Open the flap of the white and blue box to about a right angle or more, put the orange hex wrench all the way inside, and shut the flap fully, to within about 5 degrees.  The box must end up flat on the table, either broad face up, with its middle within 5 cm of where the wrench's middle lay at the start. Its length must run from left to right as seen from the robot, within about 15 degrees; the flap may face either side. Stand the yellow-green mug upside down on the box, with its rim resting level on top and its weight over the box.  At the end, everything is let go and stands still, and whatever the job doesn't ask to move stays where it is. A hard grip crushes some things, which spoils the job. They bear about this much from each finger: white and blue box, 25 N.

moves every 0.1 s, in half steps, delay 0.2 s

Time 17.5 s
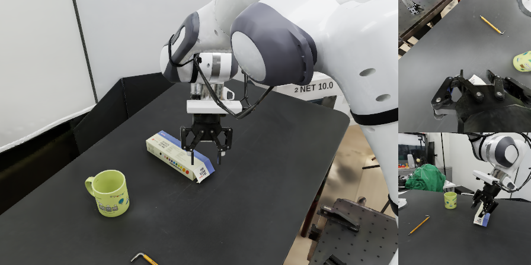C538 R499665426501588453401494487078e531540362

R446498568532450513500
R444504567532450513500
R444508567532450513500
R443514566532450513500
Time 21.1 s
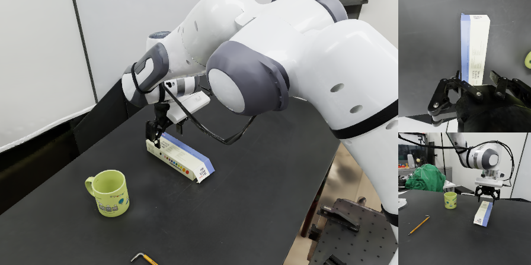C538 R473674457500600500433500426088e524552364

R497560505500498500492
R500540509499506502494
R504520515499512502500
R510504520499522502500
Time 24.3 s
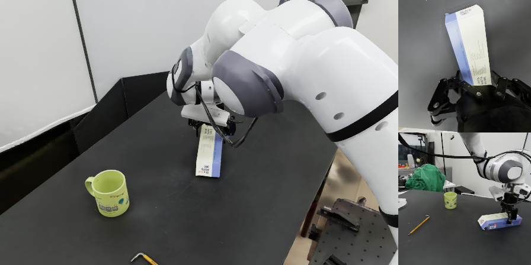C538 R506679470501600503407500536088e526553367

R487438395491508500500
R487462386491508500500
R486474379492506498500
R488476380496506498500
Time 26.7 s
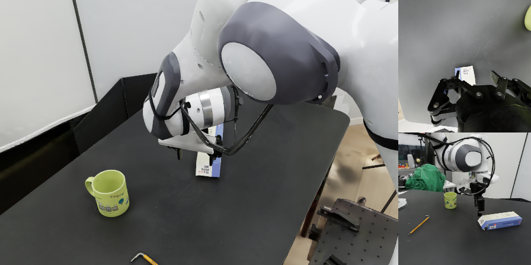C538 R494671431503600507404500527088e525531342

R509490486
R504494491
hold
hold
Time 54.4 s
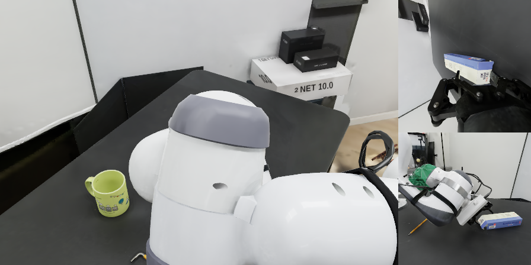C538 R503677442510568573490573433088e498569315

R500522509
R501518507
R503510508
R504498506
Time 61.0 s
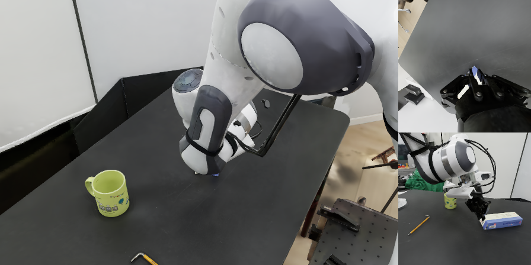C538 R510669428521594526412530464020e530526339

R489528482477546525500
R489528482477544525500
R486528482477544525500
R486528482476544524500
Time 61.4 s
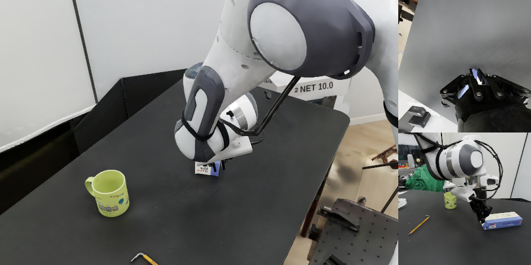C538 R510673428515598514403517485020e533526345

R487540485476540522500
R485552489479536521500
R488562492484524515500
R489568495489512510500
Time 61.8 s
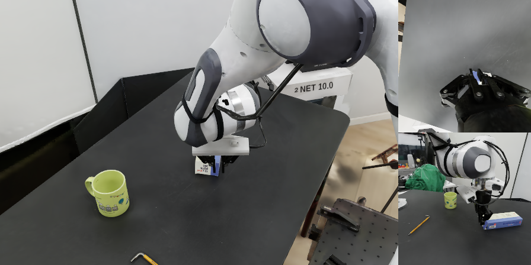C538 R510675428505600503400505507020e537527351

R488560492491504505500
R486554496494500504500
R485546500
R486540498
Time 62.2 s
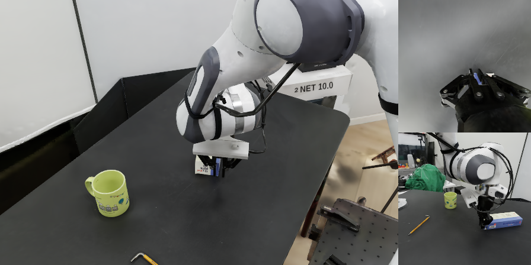C538 R511680429501600499401502515020e537530355

R488536501
R490534502
R490530502
R490530502
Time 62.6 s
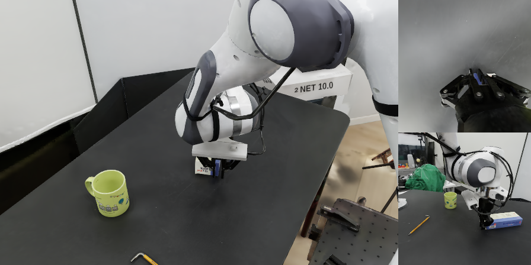C538 R510682430501600498401502515020e536532357

R491528500
R491528500496498505500
R489528495494498504500
R489528490494500504500
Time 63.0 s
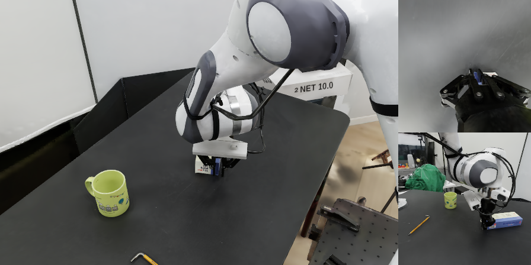C538 R511683433501600499401501515020e536533358

R489528486494500504500
R488526483494498504500
R488526483494498504500
R488524483494498504500
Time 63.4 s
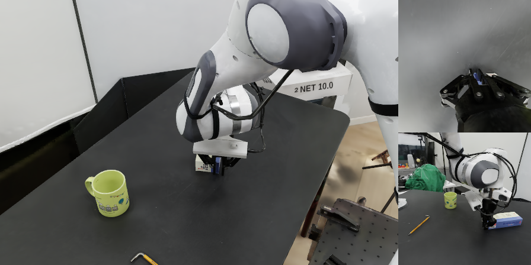C538 R511683434501600499401501515020e535534359

R491522487
R495516491
R499508497
R500500500
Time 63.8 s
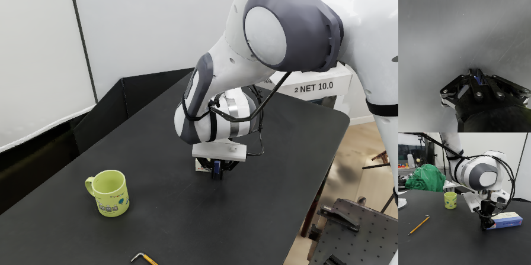C538 R509686432500600497401500514020e535535360

hold
hold
hold
hold
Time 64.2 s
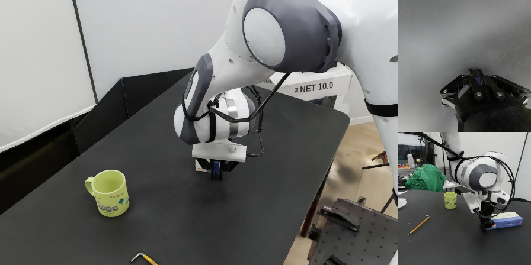C538 R509686432500600497401500514020e535535360

R500498500507500499500
R501496503512500497500
R500494504519500498500
R502494505524502496500
R505494503520502496500
R508494502515502496500
R511494505511504496500
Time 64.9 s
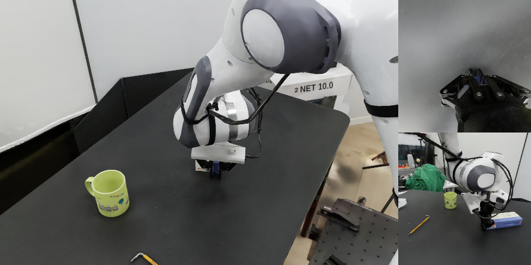C538 R508686433499600502401499513020e534535360

R514496509509504495500
R513496510509504495500
R511498510509504495500
R507500508508504497500
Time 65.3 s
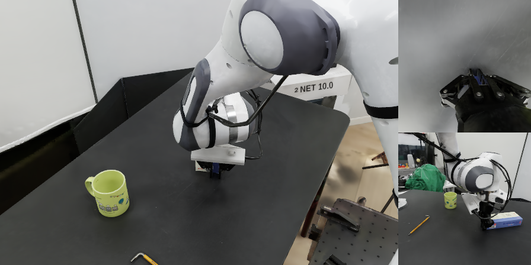C538 R509686434500600503401499513020e533535359

R507502508508504497500
R507502508508504497500
R507502508508504497500
R507502508508504497500
R507502508508504497500
R506502505508502497500
R506504505508502497500
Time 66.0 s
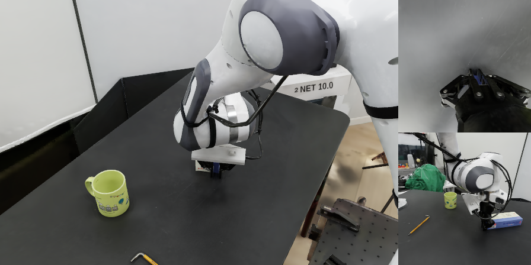C538 R509686434500600504401499514020e533535359

R506504501506502496500
R506504496
R506504496
R506504496
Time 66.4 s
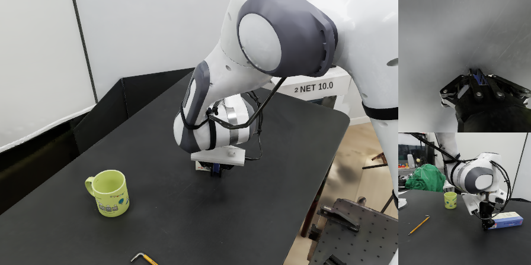C538 R509686435500600507401499515020e533536359

R506504496
R506504496
R506504496
R506504496
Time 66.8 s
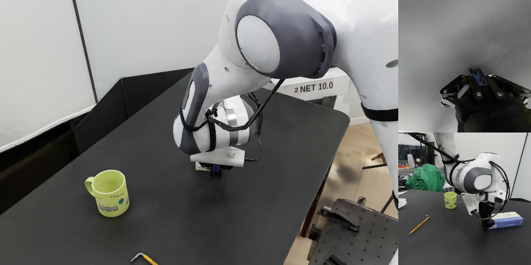C538 R509686435501600508401500515020e532536358

R506504496
R508504497
R508504497
R508504497
R508504497498500499488
R508504497498500499488
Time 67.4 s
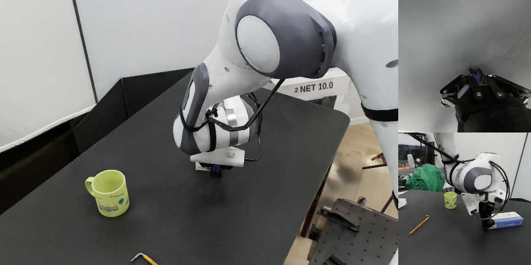C538 R509686435501600508401500515020e532536358

R506504496498500499490
R500504496
R500504496
R500504496
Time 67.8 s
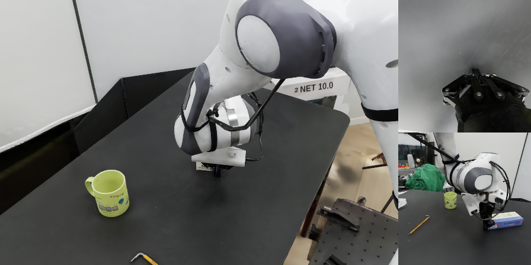C538 R510686435501600508401500515008e532536358

R500504496
R500504496
R500504496
R500504496
R500500496
R500496496
R501492494493498501500
R500490491487498500500
R499488488479498503500
R500486487471498504500
R499484484462498506500
R497482483454498509500
R492480483448498511500
R486480487448496513500
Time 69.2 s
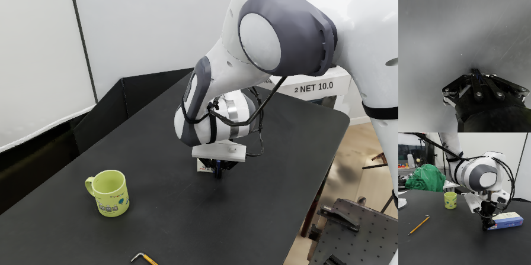C538 R511686433502600497401502516008e534536360

R479478492449496516500
R474478494449496516500
R473476496450496517500
R470476497449496518500
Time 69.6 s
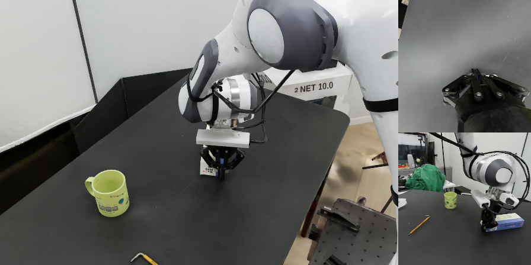C538 R513685430500596473401504516008e538538366

R470476497449498518500
R470474499449498520500
R470474499449500520500
R469474501449500520500
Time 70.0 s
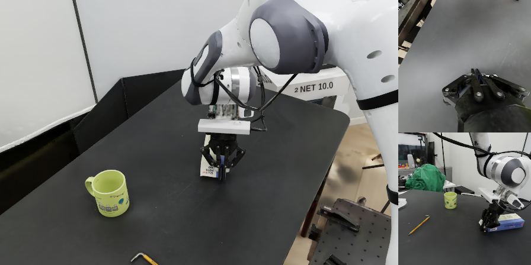C538 R513683427498587451401506515008e540545373

R469474501449500520500
R469474501450500521500
R469478505464500521500
R470482512478502518500
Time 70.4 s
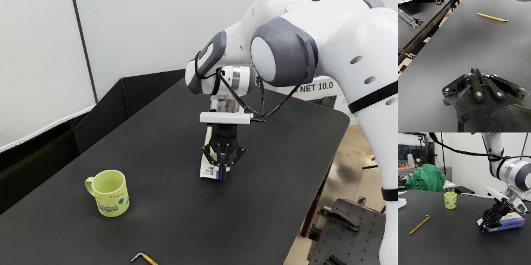C538 R513681425495573432401507514008e543555381

R469486514489502515500
R469488514494502513500
R470490512497502512500
R470490512497502512500
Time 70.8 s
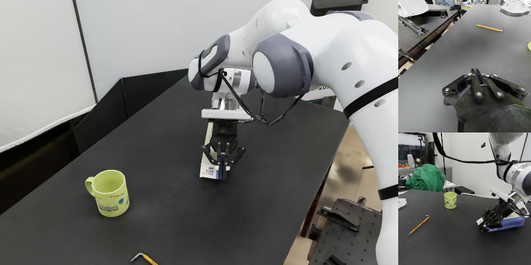C538 R513680424493565424401506513008e545563385

R470490512499502513500
R470490512499502513500
R470490512499502513500
R470490512499502513500
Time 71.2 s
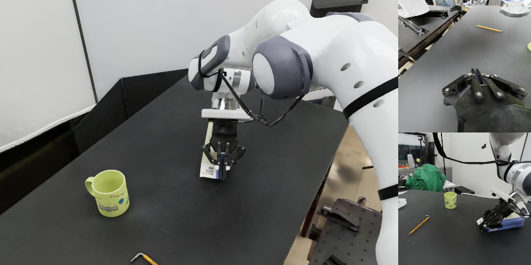C538 R513679425494564424401506513008e545564385

R470490512499502513500
R470490512499502513500
R470490512499502513500
R469478501499502513512
R467466491499502513512
R468464489505496498540
R469458490511488485540
R472454494519480474540
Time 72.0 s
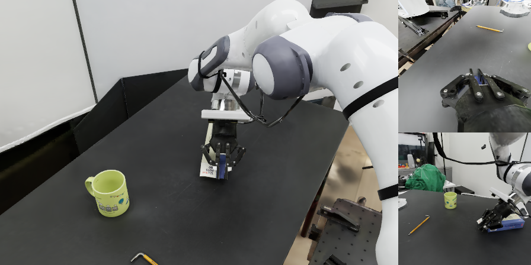C538 R512680424494564423401506513019e544564385

R476448495524476467540
R480444495530474465540
R485442495530472465540
R490442493530472468535
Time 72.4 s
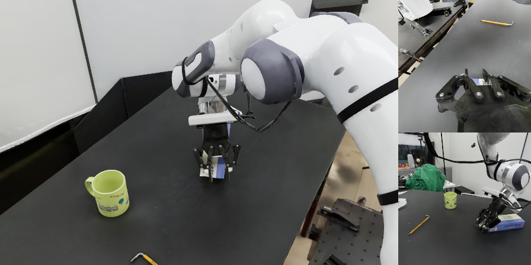C538 R510680422515570430403523503053e537562380

R493444492530472470526
R495446491531470472518
R495446491530470474509
R493446490531468477500
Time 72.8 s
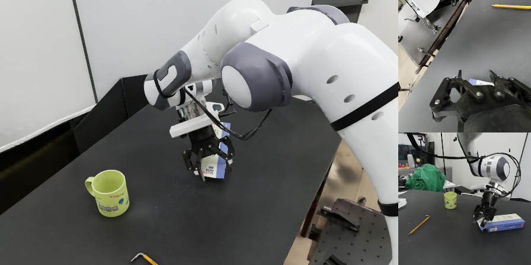C538 R510678422537574443409541494082e529559373

R492446489530466479500
R491446491529464480500
R491446491528464482500
R489448495529462485500
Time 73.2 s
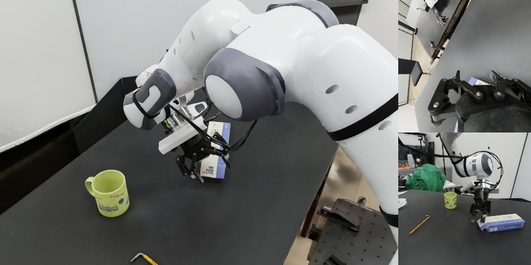C538 R510676422558573464419557486087e522555364

R488448497528462487500
R487450499527460490500
R487450499524458491500
R488452501523456493500
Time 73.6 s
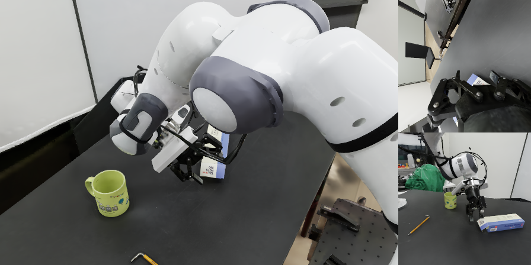C538 R508673422571569489430569480087e517551354

R488454501522454495500
R490456502519454498500
R490458502518452500500
R490460502514452502500
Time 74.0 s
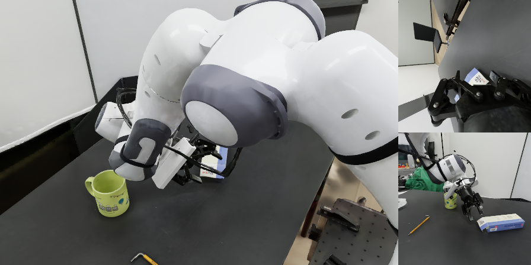C538 R506671425576563517442577474087e513548345

R490460502512450503500
R490462502506450505500
R490464502506450507500
R490466502501450507500
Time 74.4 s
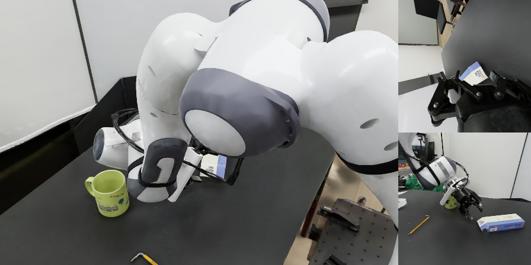C538 R504670427569558543452581467087e513544338

R492468503498450508500
R493474501496450509500
R492476503493450510500
R495480502489450508500
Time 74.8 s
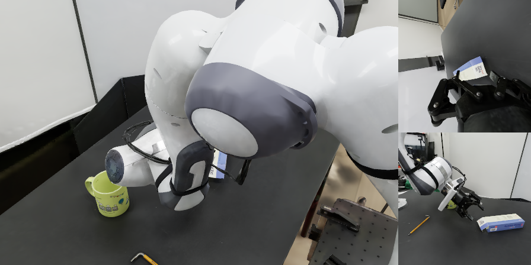C538 R503670430554557562463582456087e514539333

R495480502487450509500
R495482502483452508500
R494482504481452507500
R491482505484462506500
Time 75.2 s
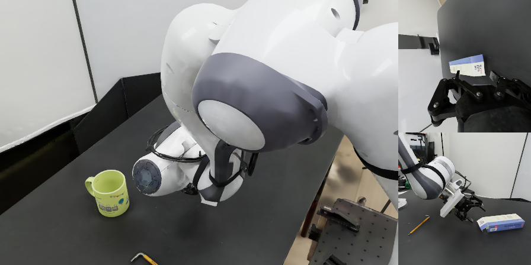C538 R503672431534561571476579444087e517536332

R489482508486470507500
R485482513489478506500
R483484518490480507500
R484480521495486506500
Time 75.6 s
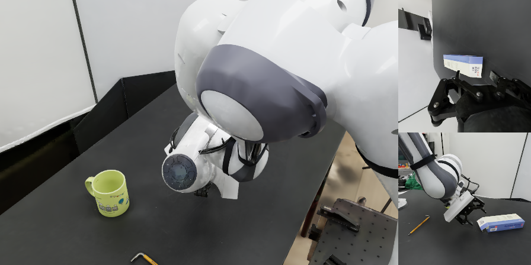C538 R504675430519568571490573433087e518535334

R480476524498492508500
R477470527501496507500
R472470527503498508500
R472468527503500508500
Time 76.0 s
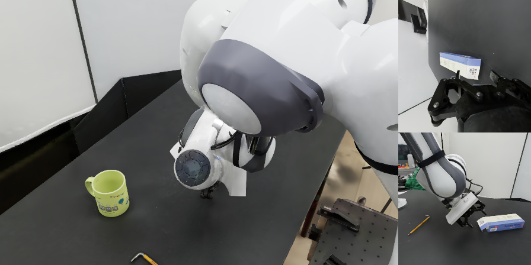C538 R505676429514571569495570428087e519535336

R472468527503500508500
R478472523501500507500
R487478514
R496488505
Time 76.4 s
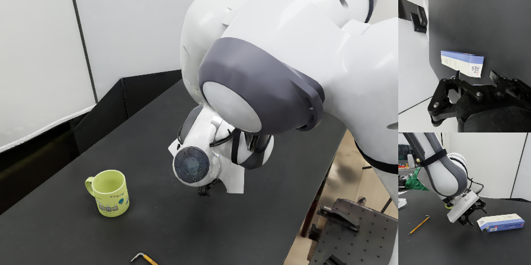C538 R503675432513571569494570429087e519534336

R499496497
R499502493
R500506491
R503506495
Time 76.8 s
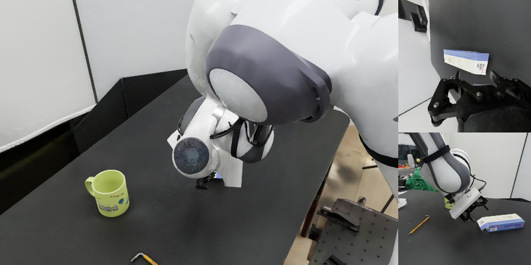C538 R501672434511571569492570429087e521533337

R504504495
R507502499
R507502499
R504500500
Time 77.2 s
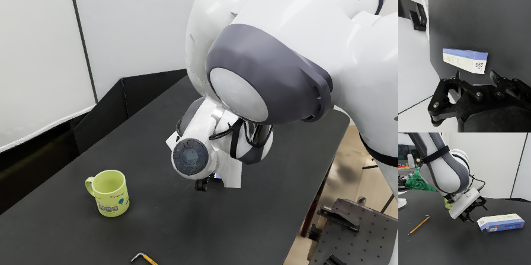C538 R501672433511572569493570429087e521533337

hold
hold
hold
R509508504504502500500
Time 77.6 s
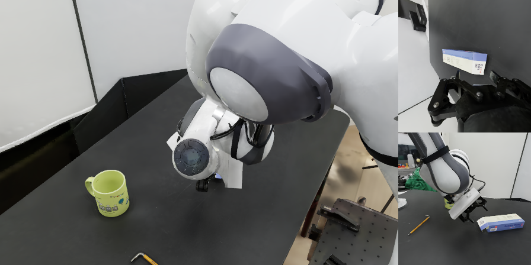C538 R502673433511572569493570429087e521533337

R517518506508502502500
R523526507512504503500
R525530507511504505500
R520530509511504505500
R512528512509504504500
R508524515507502503500
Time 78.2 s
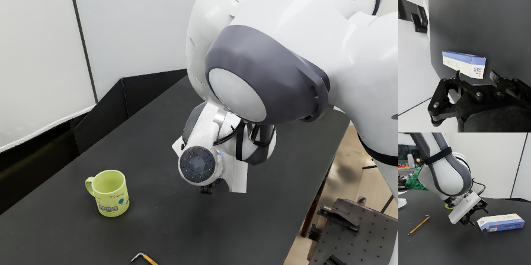C538 R505675432511570571492571430087e521533338

R503522517507502503500
R500520520505502503500
R496520522505500503500
R493522525505500503500
